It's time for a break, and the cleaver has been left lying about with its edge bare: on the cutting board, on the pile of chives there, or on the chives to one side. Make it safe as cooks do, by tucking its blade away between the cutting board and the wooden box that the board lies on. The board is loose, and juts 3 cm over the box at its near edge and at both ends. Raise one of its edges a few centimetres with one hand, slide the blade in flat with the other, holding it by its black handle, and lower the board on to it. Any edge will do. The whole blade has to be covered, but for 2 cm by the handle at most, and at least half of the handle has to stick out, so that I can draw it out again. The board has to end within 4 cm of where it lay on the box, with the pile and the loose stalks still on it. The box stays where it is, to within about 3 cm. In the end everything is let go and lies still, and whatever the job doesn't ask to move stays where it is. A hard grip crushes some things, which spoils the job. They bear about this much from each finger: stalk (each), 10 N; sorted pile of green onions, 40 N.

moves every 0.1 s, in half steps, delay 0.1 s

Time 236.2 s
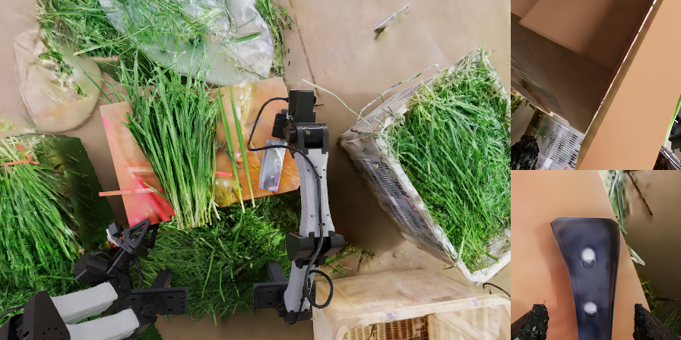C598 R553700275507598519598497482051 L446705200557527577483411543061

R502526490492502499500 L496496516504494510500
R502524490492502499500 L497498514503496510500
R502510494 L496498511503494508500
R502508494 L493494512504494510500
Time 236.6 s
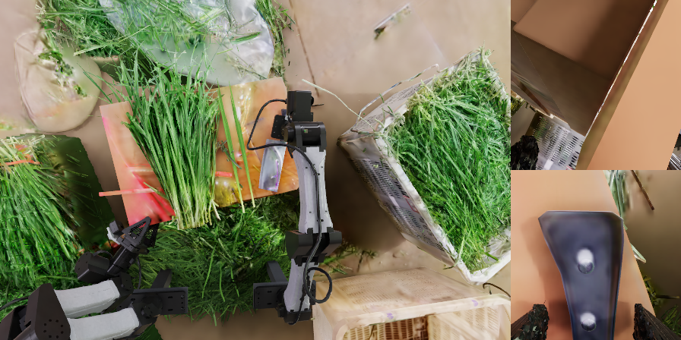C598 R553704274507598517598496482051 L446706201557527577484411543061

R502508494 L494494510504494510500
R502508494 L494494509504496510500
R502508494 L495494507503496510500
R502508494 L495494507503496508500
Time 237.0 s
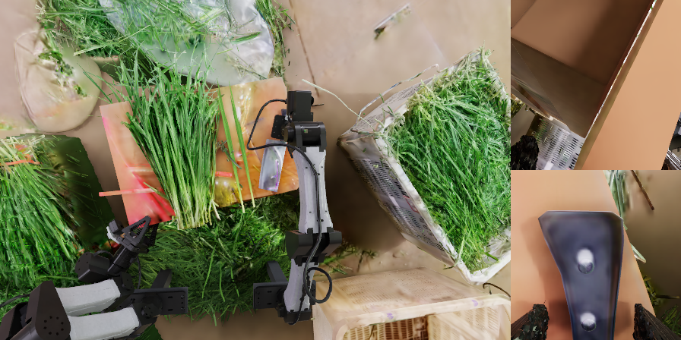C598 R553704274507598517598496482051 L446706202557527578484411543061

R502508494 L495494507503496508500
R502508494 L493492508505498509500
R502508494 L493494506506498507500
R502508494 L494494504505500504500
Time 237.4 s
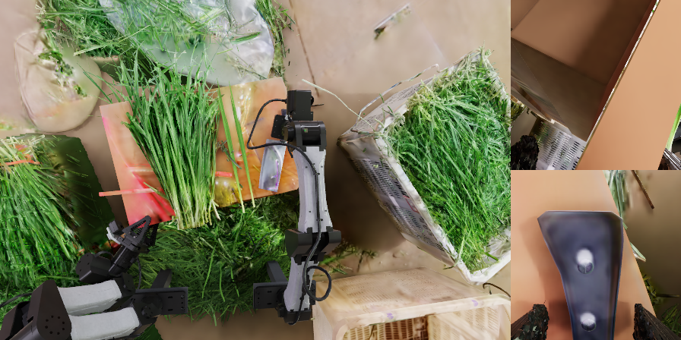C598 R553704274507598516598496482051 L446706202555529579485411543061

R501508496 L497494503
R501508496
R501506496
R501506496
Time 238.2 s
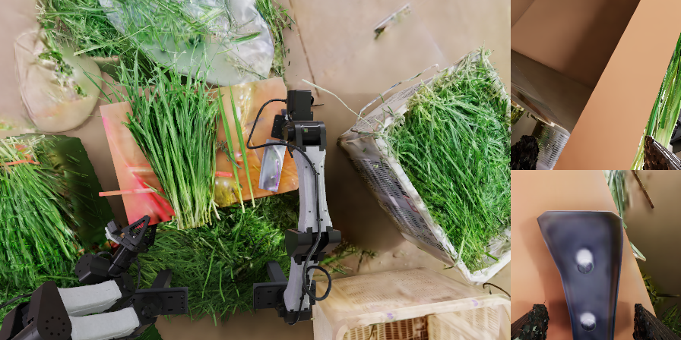C598 R553704274507598516598496481051 L445705202554528579487410541061

R501506496
R501506496498500499460 L502500501500500500460
R501506496498500499460 L503500499500500500460
R508506497498500499467 L500500500500500500460
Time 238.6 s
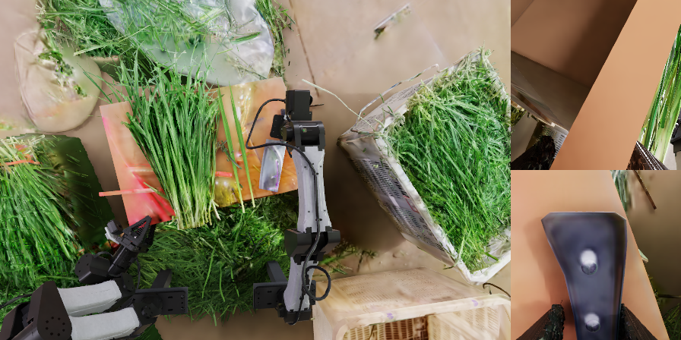C598 R552704274507598516598496482032 L445705202554529579487410542034

R504506495497500501470 L499494502503502499475
R504506495497500501470 L502496501503502499475
R504506495497500501470 L503496499501502496475
R507478494502500501490 L504496500
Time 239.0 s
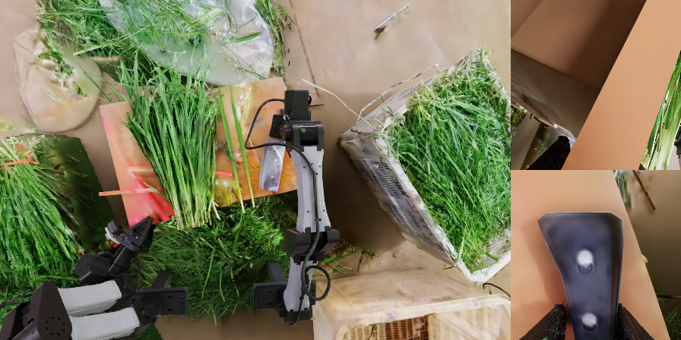C598 R552704274507598517598496482031 L445706202554529579488410542026

R512450492506500500490 L502496501
R543422474504496501490 L504496500
R575392457499492504490 L503496499
R614394436497488503490 L503496499
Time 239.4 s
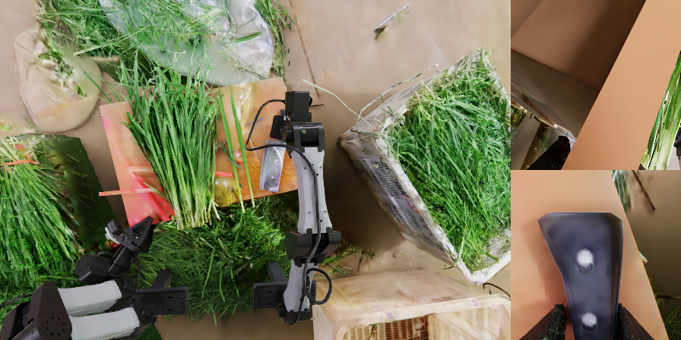C598 R553704273507598516598496482031 L445706202554529579488410542026

R641398421499486504490 L503496499
R641418416505482504490 L505496498
R627434436515478506490 L505496498
R597460463522474504490 L504480500495502496490
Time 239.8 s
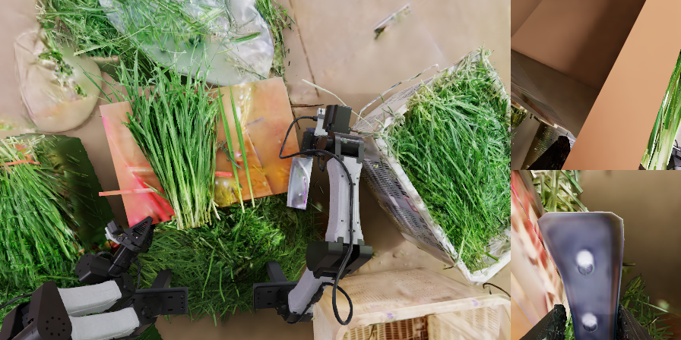C598 R577705257505600503598496482031 L445706202554529579488410542026

R571470496530470506490 L502464501490500494490
R541466521533472503490 L504450501483500493490
R518460537534474501490 L502446501481500493490
R501436552534480501490 L503446503480500490490
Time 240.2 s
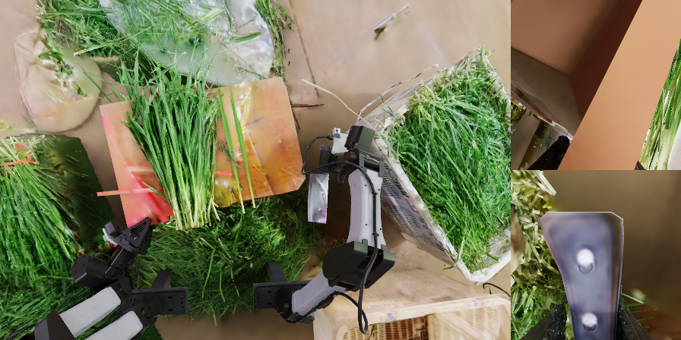C598 R591715246502600500599498489030 L445699202553534578489412546025

R493422555534484501490 L502450505479500487490
R490416552532488502490 L503464503484502487490
R489416545527490502490 L501478503487500489490
R488418541525492501490 L501488503492502488490
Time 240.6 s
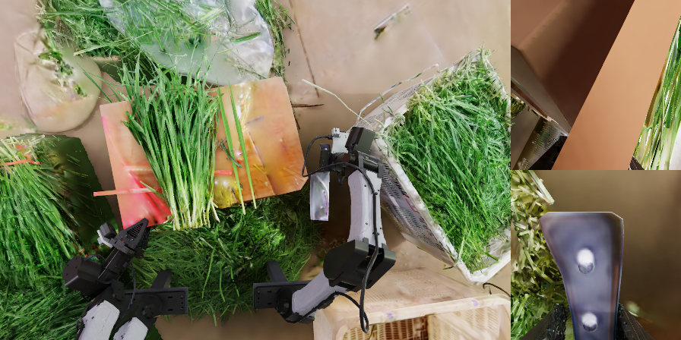C598 R592716248502600504600498492030 L445694203553538576488415551025

R488416541525492501490 L501492503494502489490
R492418538525494501490 L501490503495500491490
R495420535522496500490 L501490503495502491490
R497432529519496497490 L501490503495500491490
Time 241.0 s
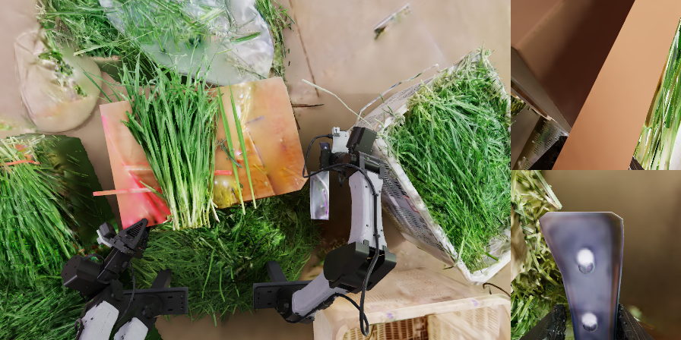C598 R591713249500600508600501494030 L445694203553538575488415551025

R500452522514498497490 L502492501495500491490
R500474515507498499490 L504496500495500491490
R501492507 L503496499497500492490
L503498499497500492490
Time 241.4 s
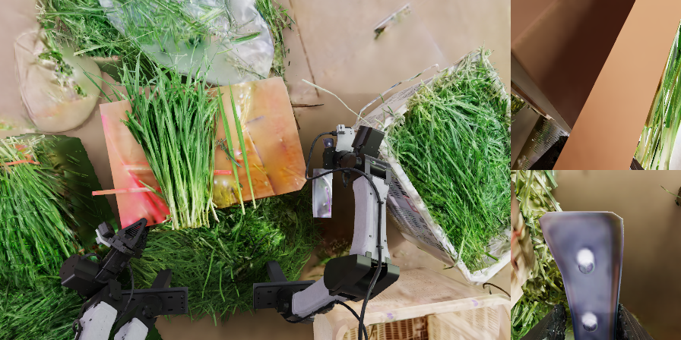C598 R590706252500599514600500496030 L445693203554538575488415552025

L503498499497500492490
R500506500 L505498498497500492490
R501506498 L505500498497500492490
R501508498 L504500500497498492490
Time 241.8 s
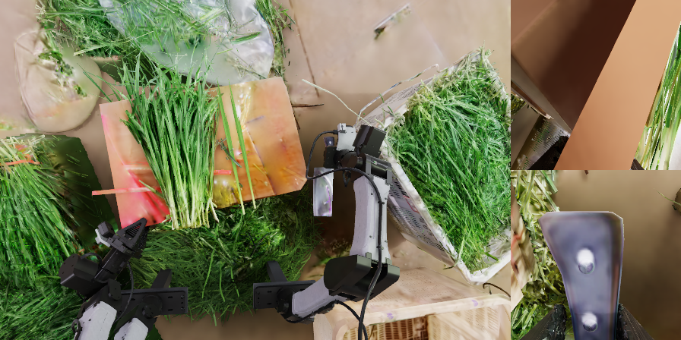C598 R590705253501599516600500496030 L445693203554538575488416552025

R501508498 L503500499497498492490
R500508496 L503500499497498492490
R500510496 L503500499497498492490
R499512493 L503500499497498492490
R499510493 L503500499499498493490
R496508494496516500490 L503500499497498492490
R491506494496532500490 L503500497497498492490
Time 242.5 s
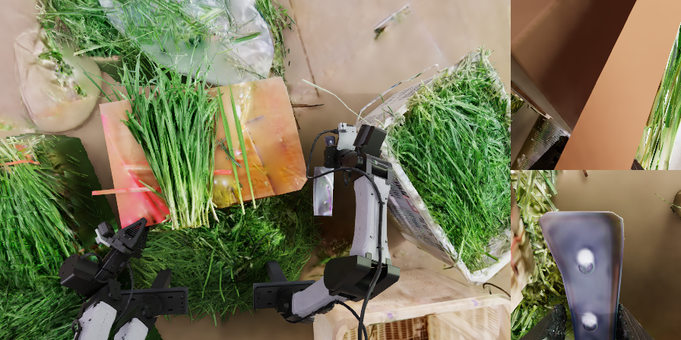C598 R591704254501599516600500495030 L445693203554538575487416552025

R490506494496546500490 L503502497496498494490
R490504492496554500490 L503504497
R495506485494558498490 L503504497
R499506480494560498490 L503504497
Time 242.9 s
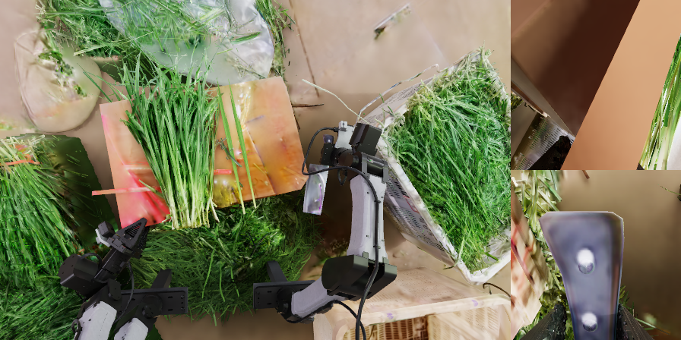C598 R588704255501599516598502479030 L445693204555537575486416552025

R501506477495562496490 L503504497
R500506474495562496490 L501506496
R500502474496562494490 L501506496
R499496480498562495490 L501506496
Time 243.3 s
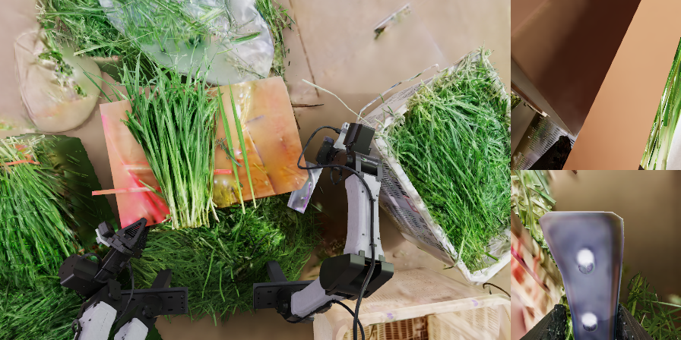C598 R586707252504599512588502452030 L445693204555537575486416552025

R499494480500564494490 L501508496498500499490
R498494478500564494490 L502512494
R497496475499564493490 L501514496501500498490
R497492480501564492490 L501514496
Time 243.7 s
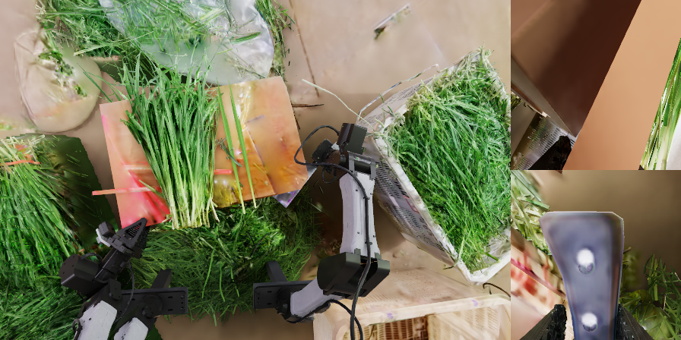C598 R584708251507599509574501433030 L445693204555537575486416552025

R498490482502562490490 L501514496
R496492477502562490490 L501512496502500501490
R497494475500562489490 L501512496
R495496474500564489490 L501512496
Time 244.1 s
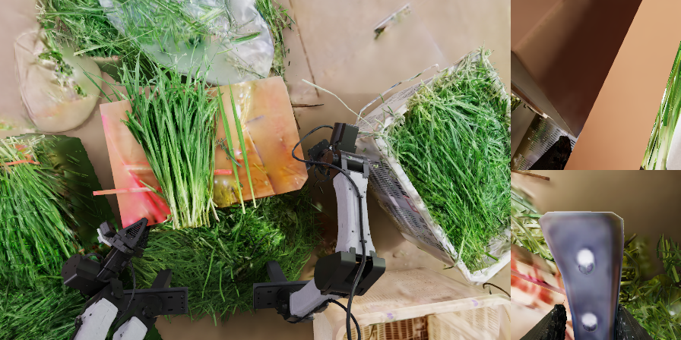C598 R581709250510599506552500414030 L445695203555535576486414550025

R494494476502564490490 L501508496
R491498473499562491490 L501506496
R495500470497546492490 L501506496
R498500471497532492490 L501506498
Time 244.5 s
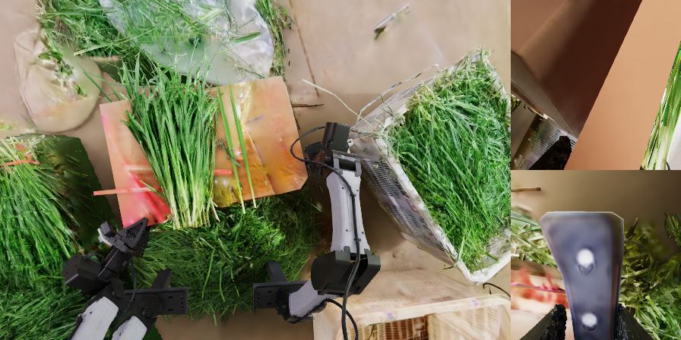C598 R578710250512599505531501405030 L445695203555535576486414549025

R504500469494520493490 L501514496502500501490
R509498471494514493490 L500520496
R510496476495510491490 L500528494506500502490
R510496476495508491490 L500532494507500503490
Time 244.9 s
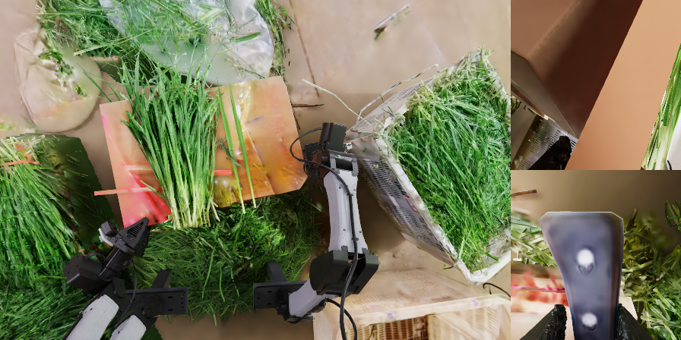C598 R577710249513599504523501403030 L445697203555533577486413548025

R511496477495508491490 L500532494507498503490
R511496477495506491490 L500528496507498505490
R511496478495504491490 L501520496
R511496483495502491490 L501518496503498503490
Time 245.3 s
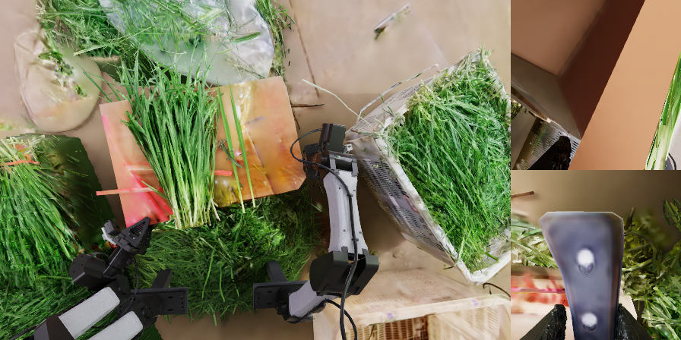C598 R577710248513599503521500402030 L445701203555530578487411544025

R509496488496502494490 L500520496
R508498490 L500522496503498503490
R506498490 L500520496503498503490
R506500491 L500516496
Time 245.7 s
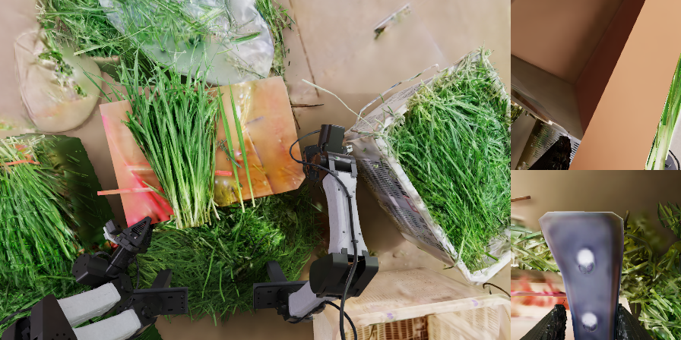C598 R578710247515599502521499402030 L445703203555528579487410541025

R503500493 L500510496
R503498493 L499508497
R501498492 L499508497
R501498492 L499510497
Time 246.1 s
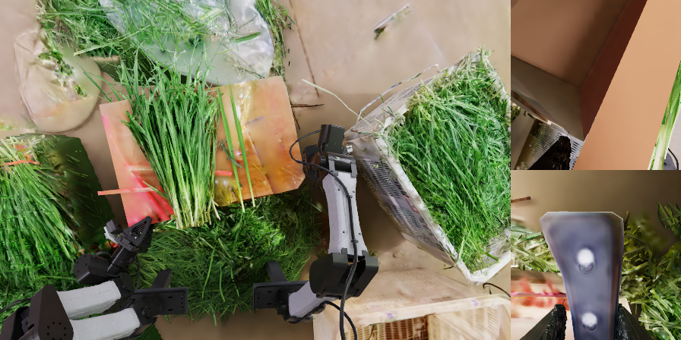C598 R578710247516599503521499402030 L445703203555527579486410540025

R501500492 L500512496498498506490
R501498492 L499512497498498506490
R501500492 L499512497497498507490
R501500492 L497512497497498507490
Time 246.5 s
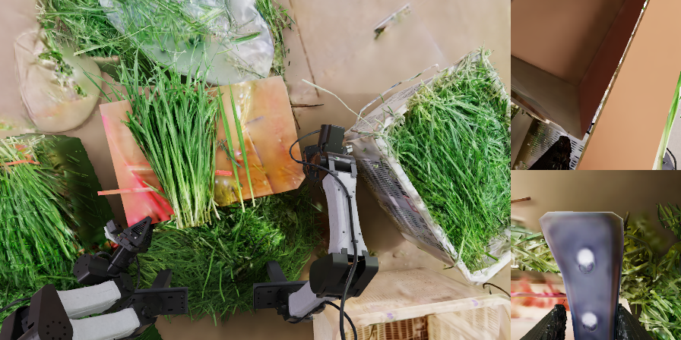C598 R578710247516599503521499402030 L445703203556526579485410540025

R500500494 L500512496497498507490
R500500494 L497512497497498507490
R500500494 L497512497497498507490
R500500494 L497512497497498507490
R500500494 L500512496497498507490
R500500494497498501521 L500512496497498507536
R500500494497498501521 L498512495497498507536
R500500494498500499519 L497512497499498513530
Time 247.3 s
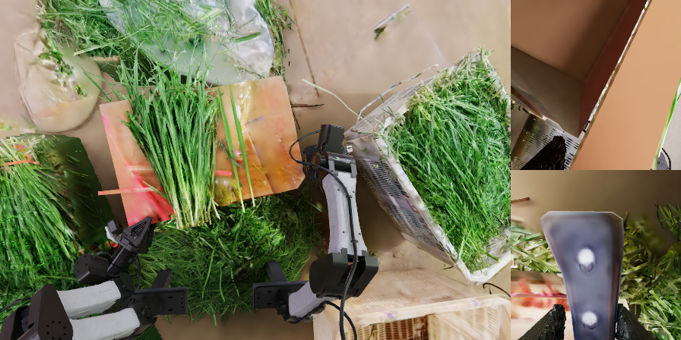C598 R578710246517599500520497402041 L446703202557525578479412543045

R497502514507500503500 L485514505510498530500
R497502514507500503500 L482516508513496537500
R497502514507498503500 L482514508513496537500
R497502514507500503500 L482514508513496537500
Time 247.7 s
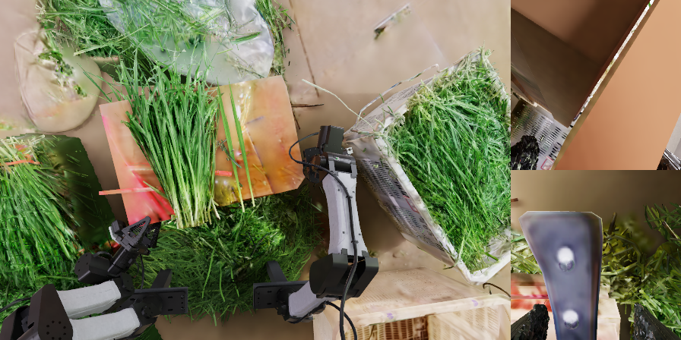C598 R578709244518598499520495402051 L448703201559524577473416547060

R493476512505500504500 L470506488514498536500
R487452512505500504500 L459496467513500531500
R479408509505500504500 L453484449512502524500
R473368509505500504500 L466476435509508514500
